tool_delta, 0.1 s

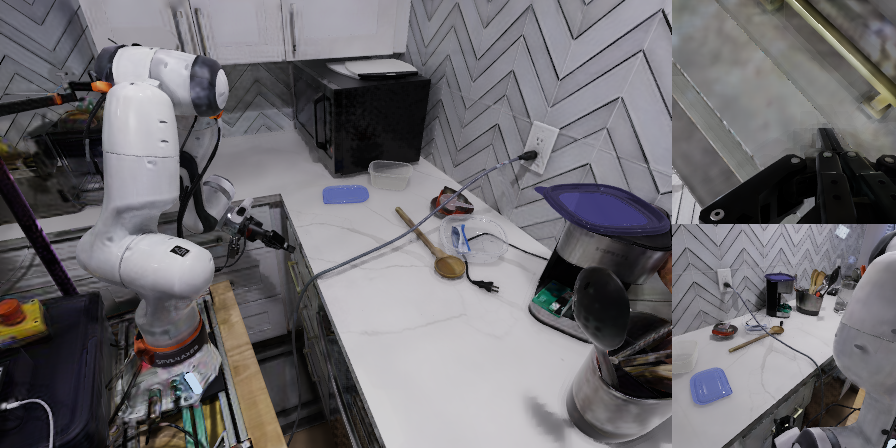R -150 671 819, 87 47 -15, -30 75 59, 1. Camera 582, 0 57 82, 100 1 0

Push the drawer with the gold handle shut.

R497509516502499499499
